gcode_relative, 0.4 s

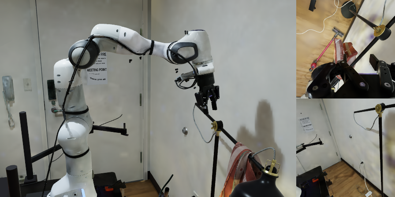R 565 -127 467, 17 -12 -98, 89 45 10, 57. Camera -24 -1216 850, 26 93 -26, 96 -27 0

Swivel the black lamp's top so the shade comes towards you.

G91 G1 X28.3 Y-27.6 Z-15.6 A3.5 B3.4 C-14.8 S57.4
